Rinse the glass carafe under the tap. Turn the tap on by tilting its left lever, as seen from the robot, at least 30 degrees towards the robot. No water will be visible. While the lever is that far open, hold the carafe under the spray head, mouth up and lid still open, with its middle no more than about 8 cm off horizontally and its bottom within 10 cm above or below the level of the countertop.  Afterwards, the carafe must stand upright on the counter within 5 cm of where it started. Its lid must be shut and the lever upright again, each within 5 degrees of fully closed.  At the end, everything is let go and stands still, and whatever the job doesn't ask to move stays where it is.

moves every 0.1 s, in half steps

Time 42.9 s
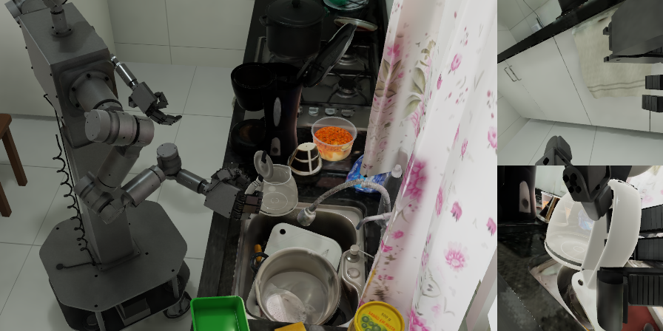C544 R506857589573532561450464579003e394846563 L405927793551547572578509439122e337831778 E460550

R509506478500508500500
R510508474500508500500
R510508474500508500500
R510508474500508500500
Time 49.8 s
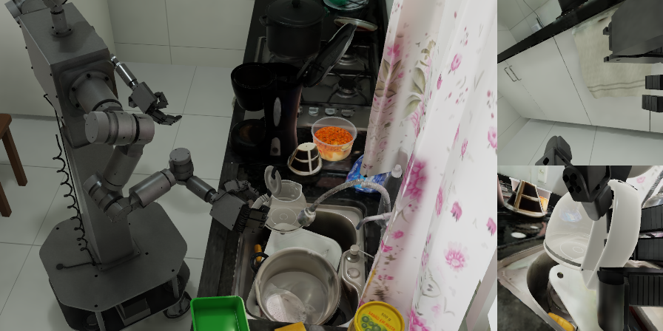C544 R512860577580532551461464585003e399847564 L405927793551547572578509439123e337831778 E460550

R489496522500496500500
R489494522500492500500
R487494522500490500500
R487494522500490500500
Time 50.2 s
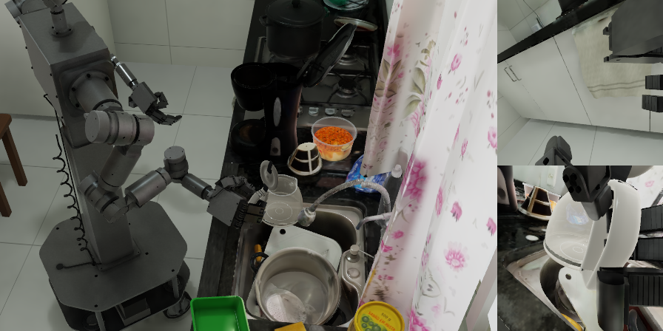C544 R509859582577532555456464582003e396847563 L405927793551547572578509439123e337831778 E460550

R487492524500488502500
R487492524500488500500
R487494524500490500500
R492496515500492500500
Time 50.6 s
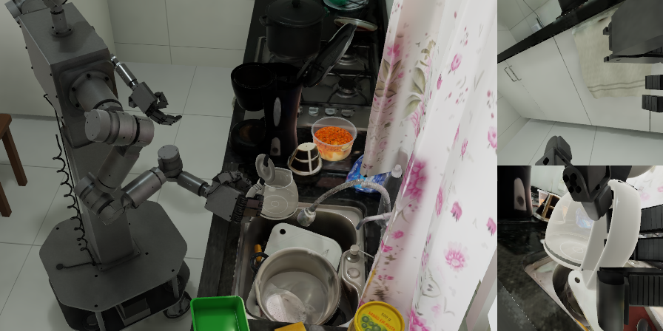C544 R507857587572532561450463578003e394846560 L405927793551547572578509439123e337831778 E460550

R496496517500488500500e502500475
R496496525500482500500
R496498529500478500500
R497500519500484500500
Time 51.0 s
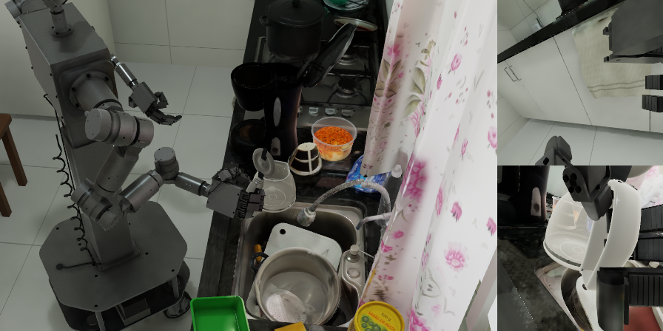C544 R506856591564531570440464571003e394845554 L405927793551547572578509439123e337831778 E460550

R499500518500482500500
R500500524498476500500
R499500522498478500500
R501502522500478500500
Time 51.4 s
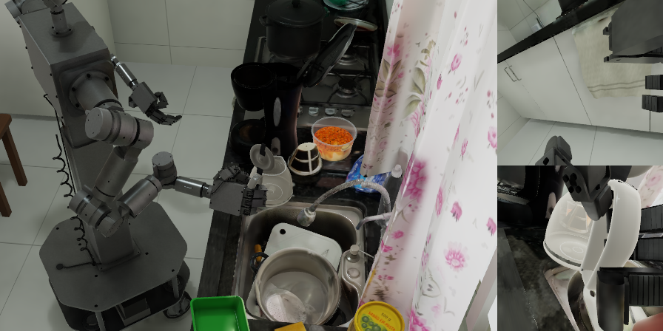C544 R506856596553532579430464561003e396844546 L405927793551547572578509439123e337831778 E460550

R504502528500476500500
R504502526500478502500
R504502524500476502500
R504502526500474500500
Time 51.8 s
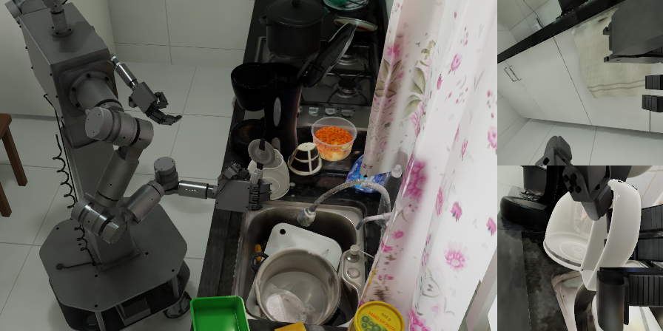C544 R507856602537531587420463548003e400842538 L405927793551547572578509439123e337831778 E460550

R504504524498476500500
R503508522498478500500
R504510524500476500500
R502520516500486500500
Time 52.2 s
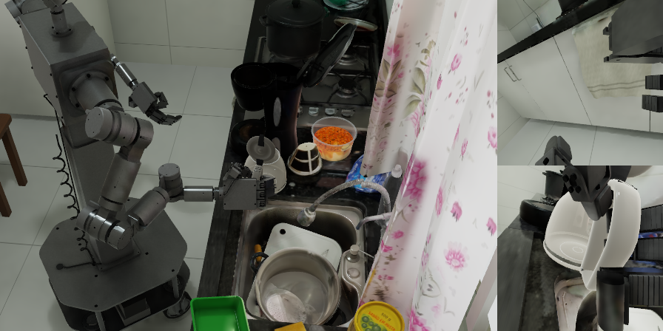C544 R507858607523531592414463534003e406839531 L405927793551547572578509439123e337831778 E460550

R501528506
R500518502
R500510500
R500510500
